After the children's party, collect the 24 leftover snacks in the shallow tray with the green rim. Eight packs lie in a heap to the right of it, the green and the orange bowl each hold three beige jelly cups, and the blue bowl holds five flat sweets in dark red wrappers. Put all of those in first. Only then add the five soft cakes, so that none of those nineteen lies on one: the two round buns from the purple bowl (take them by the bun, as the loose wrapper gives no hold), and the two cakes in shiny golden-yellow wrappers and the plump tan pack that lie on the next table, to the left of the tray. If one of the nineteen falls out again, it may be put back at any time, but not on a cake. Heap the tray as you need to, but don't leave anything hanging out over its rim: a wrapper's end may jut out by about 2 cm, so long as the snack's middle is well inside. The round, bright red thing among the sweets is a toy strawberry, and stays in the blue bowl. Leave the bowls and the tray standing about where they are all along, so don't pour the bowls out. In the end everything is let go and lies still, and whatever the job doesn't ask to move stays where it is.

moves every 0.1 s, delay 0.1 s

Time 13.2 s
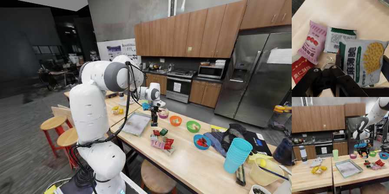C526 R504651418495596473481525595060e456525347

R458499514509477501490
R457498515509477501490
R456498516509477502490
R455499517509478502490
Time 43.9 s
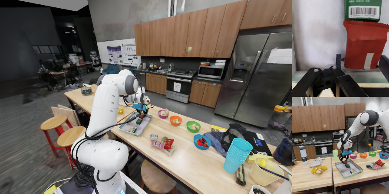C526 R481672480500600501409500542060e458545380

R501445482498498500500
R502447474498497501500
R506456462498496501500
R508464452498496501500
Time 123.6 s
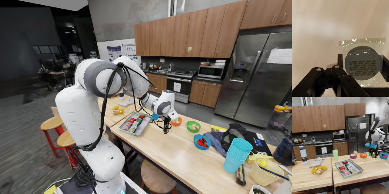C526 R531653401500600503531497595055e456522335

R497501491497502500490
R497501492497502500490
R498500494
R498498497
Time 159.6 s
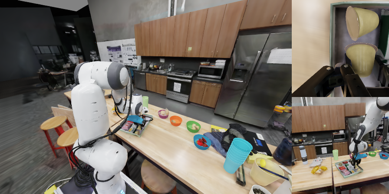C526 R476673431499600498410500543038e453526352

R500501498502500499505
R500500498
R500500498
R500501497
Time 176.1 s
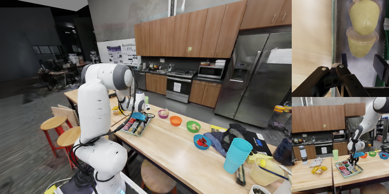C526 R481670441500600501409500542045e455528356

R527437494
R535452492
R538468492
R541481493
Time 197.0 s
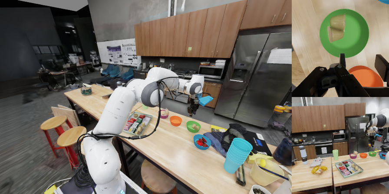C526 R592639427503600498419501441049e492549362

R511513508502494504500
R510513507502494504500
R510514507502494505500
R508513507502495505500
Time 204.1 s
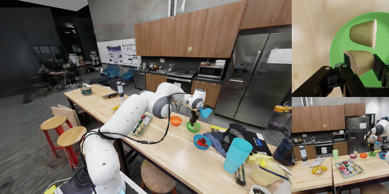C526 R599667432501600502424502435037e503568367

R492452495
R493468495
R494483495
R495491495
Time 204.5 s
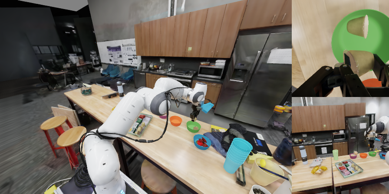C526 R599655432501600502424502435037e501563366

R495493496
R496492497
R498492498
R500493499
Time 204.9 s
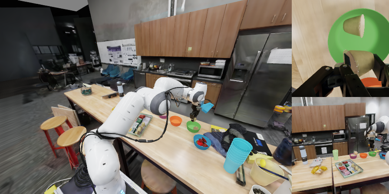C526 R597654431499600501424500435037e501562366

R501495499
R501498499
hold
R502502500
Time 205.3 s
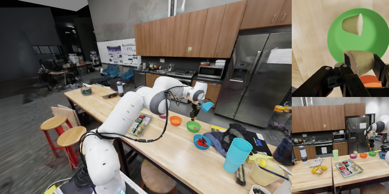C526 R597653431499600500424499435037e500561365

R501502500
R501502500
R502502500
R502502499
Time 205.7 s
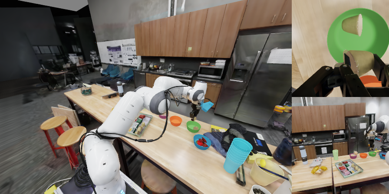C526 R597653431499600500424499436037e500561366

R502502500
R501502500
R501502501
hold
hold
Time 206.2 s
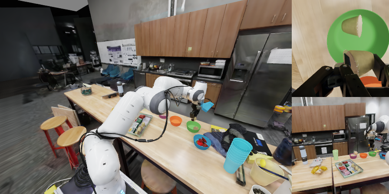C526 R597653431499600500423499436037e500561366

hold
R487500504500504500490
R472499508501508499490
R460499510501511499490
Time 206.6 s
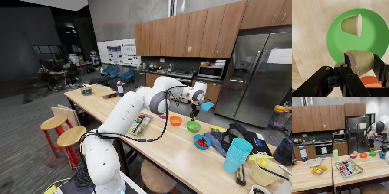C526 R596654431499600499422499437037e500561366

R450498509501513499490
R445495506501514500490
R445493503501514500490
R445493501501514500490
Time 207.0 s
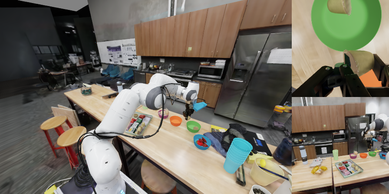C526 R585655437499600499415499447037e494556368

R444494500501514499490
R445495500502514499490
R444495501502514499490
R444495501502514499490
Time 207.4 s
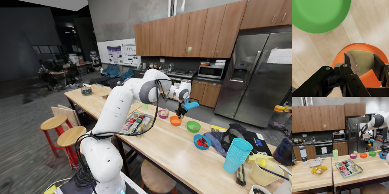C526 R571654441499600498408499460037e487548367

R446495500502514499490
R446495500502514499490
R446495501502514499490
R447495501502514499490
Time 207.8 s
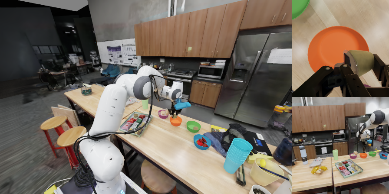C526 R556654444499600499404499473037e480543366

R447495501502514499490
R447495501502514499490
R449495501502514499490
R449495501502514499490
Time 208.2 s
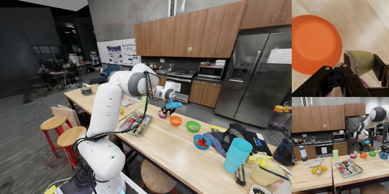C526 R542654448499600499401499487037e474538365

R449495501502514499490
R449495501501513498490
R449495501501513498490
R449495502502513498490
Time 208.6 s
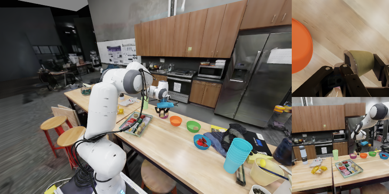C526 R526654451499600498400499503037e467535364

R450496502502513499490
R450496502502513499490
R449496502502514499490
R450496503502513498490
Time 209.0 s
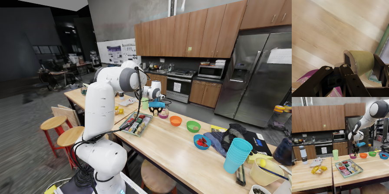C526 R513654454499600499401499515037e463533363

R450499503502513498490
R451503502502513498490
R454506502502513499490
R462518500502513499490
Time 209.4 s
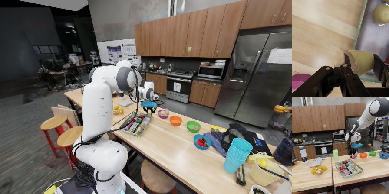C526 R499655458499600499404500529037e459532363

R470529498502512499490
R478536498501511499490
R486538497501507499490
R493536498501503499490
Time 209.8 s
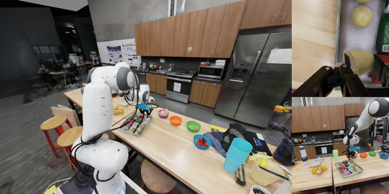C526 R490664459500600499409500541037e457533366

R496531499
R498527499
R498521499
R498517499
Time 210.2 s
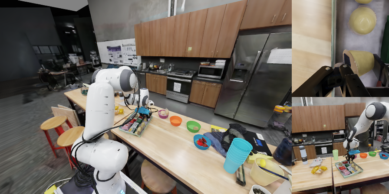C526 R489672459500600499409500542037e458536370

R497510499502500499514
R497505499502500500510
R497501499502500500510
R497500499501500500505
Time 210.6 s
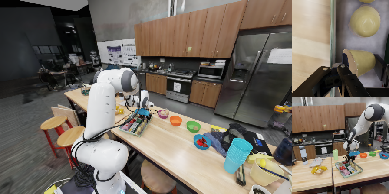C526 R489676459500600499409500542048e459538372

R497500499
R497500499
R497500499
R498501498
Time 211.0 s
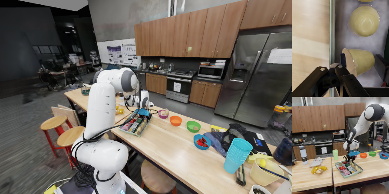C526 R489676459500600499409500542047e459538372

R499500497
R501500497
R501499498
R501477499
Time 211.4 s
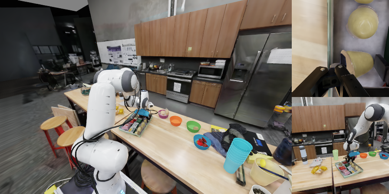C526 R489676459500600500409500542047e459537372

R500456499
R505439497500494500500
R510429493499489500500
R521439488499484500500
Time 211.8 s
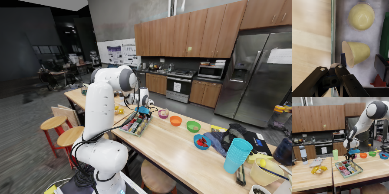C526 R490664460501600502408500540047e458534366

R531452486498481501500
R533468486498482501500
R537480487497481501500
R539487488497481502500
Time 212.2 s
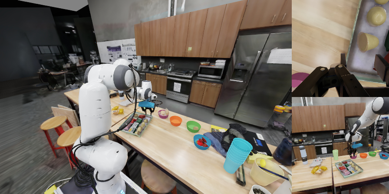C526 R499652456502600502404501527047e458529359

R538490490497481502500
R541491491498481502500
R543491492498481502500
R541492493498482502500
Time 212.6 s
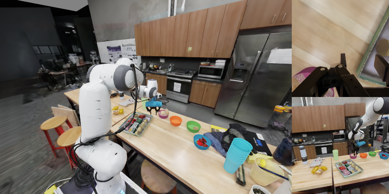C526 R513649451502600502400502508047e461529357

R542493494498482502500
R543495495498481503500
R541496496498482503500
R543496496498481503500
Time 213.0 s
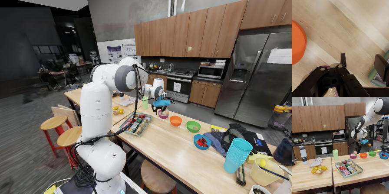C526 R526646446503600501400503491047e464530356

R543495497499481503500
R541495497499482503500
R542495497499482504500
R543495497499481504500
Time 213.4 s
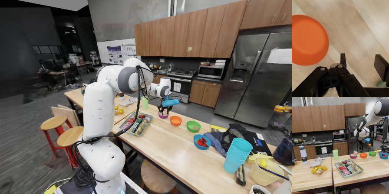C526 R537645443504600501403504477047e468531357

R541495499499482504500
R542495499500481504500
R543496499500481504500
R541496500500482504500
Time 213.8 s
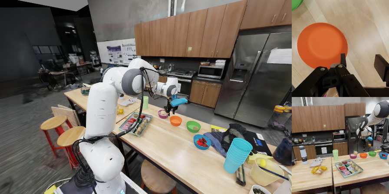C526 R552643438504600500409503459047e473534358

R543496499500482504504
R544496500500481504500
R542496501500481504500
R543496501500481504500
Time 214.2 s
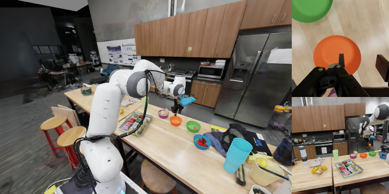C526 R564641435504600500416503446052e478537358

R543496501500481505500
R541496502500482505500
R543498502501481504500
R542499503501481504500
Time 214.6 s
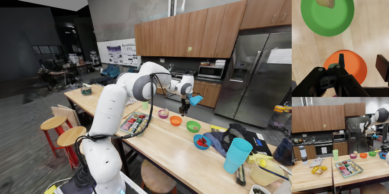C526 R578639430504600499427502432052e485542360

R538500504501482504500
R528501507501486505500
R522506510502488504500
R517509511502489504500
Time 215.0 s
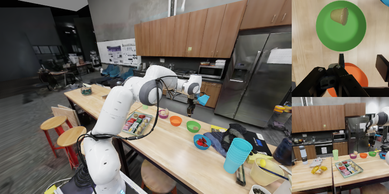C526 R588638427503600498435501424052e490546360

R513511511502490504500
R511511510501491504500
R509509509501492504500
R507507509501493504500
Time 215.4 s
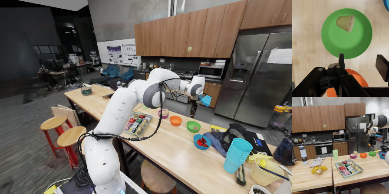C526 R594641427503600499441501419052e494551361

R506506509502493504500
R506506509502493504500
R506507509502493504500
R503506509501494504500
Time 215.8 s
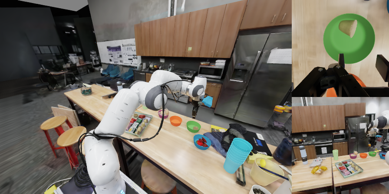C526 R596642426503600499444501417052e496553362

R500504510501495504500
R498503511501496504500
R497502511502496503500
R497502511502496503500
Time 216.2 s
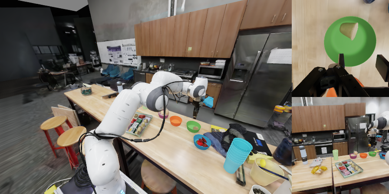C526 R597643426503600499444500417052e498555362

R496502510502496503500
R497502509501497503500
R498501507501498502500
R500501504
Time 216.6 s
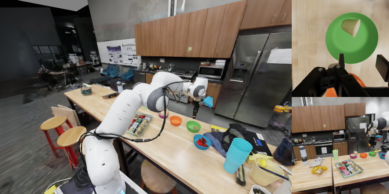C526 R597643428501600500447500415052e498555363

R500500502
hold
hold
hold
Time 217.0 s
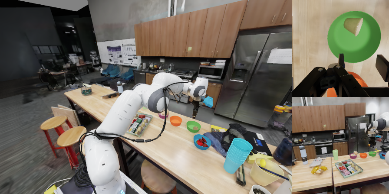C526 R597644429500600501447500415052e499557363

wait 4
R505510496499503500500
R511519493499506500500
R515529492500508500500
R519536494500510500500
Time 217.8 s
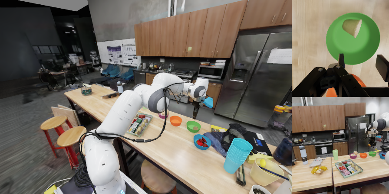C526 R597646428499600500446499416052e499558363

R518539498501510499505
R517540501501511498505
R514541503502509498500
R511540503502507498500
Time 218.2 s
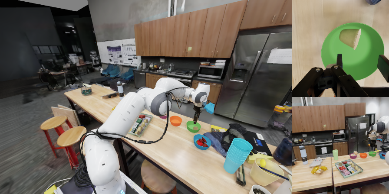C526 R600657425498600498440497420057e502563365

R510536503502505498500
R509532503502504498500
R507528502502503498500
R506526501502503498500
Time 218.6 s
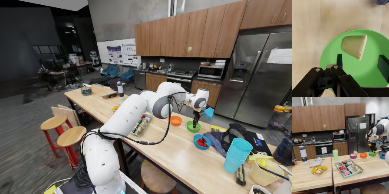C526 R601668425498600498438497422057e504568366

R505525500502503498500
R504524499502503498500
R504517499502503498500
R503511499502503498500
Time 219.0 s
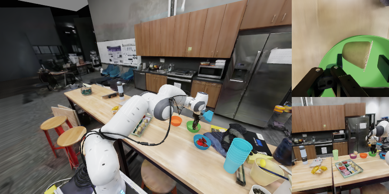C526 R601674425498600498437498422057e505571366

R503505499502503498500
R502502499502502499500
R502502499502502499500
R502502499502502499500
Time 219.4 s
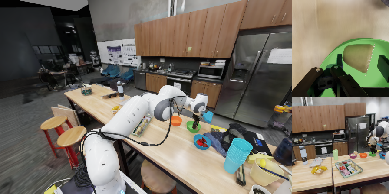C526 R602676425499600499437498422057e506572366

R501502500501502499460
R499502500501502500460
R498501501501501500460
R498500501500500500460
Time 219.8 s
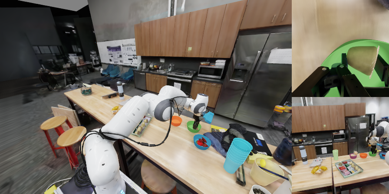C526 R602677425500600500436500424037e506571366

R498499500500500500463
R498499500500500500463
R498499500500500500463
R498499499
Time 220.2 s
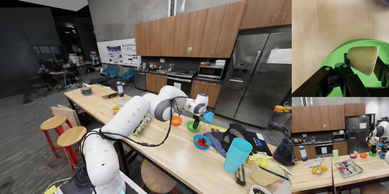C526 R602677425500600501435500424037e506571366

hold
hold
hold
R499492499
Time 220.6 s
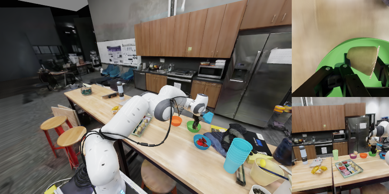C526 R601677425499600501435500424037e506570366

R498486500
R496466500
R493449500
R493436499
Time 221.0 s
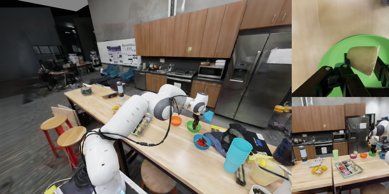C526 R601672426500600501435501424037e505568365

R493430497
R494449496
R495472495
R496492496497500501490
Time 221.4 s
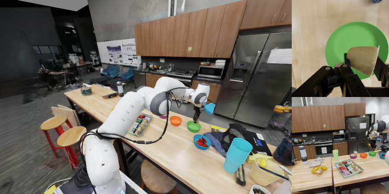C526 R601654427501600502435502424037e501560363

R497503496497500501490
R498504497497499501490
R500501498
hold
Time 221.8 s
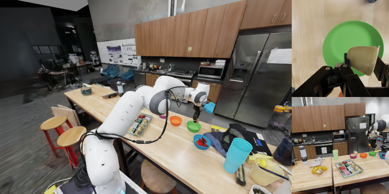C526 R599653425500600501436501424037e501559363

hold
R502499502
R503499502
R503499502
